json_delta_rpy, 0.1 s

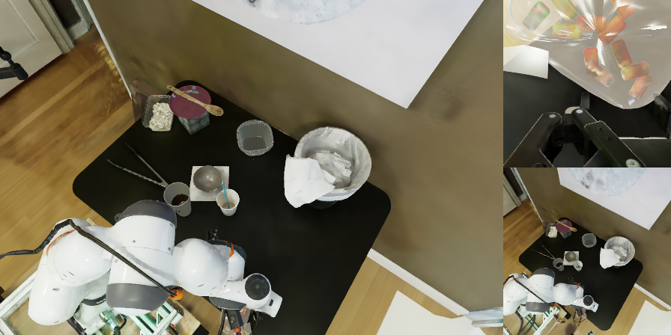R 277 -400 8, -2 0 -100, 55 83 -1, 62. Camera 164 -451 1291, 38 28 -88, 63 -78 2

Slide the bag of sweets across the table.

{"arm": {"position": {"x": -0.1, "y": -0.4, "z": 0.0}}}
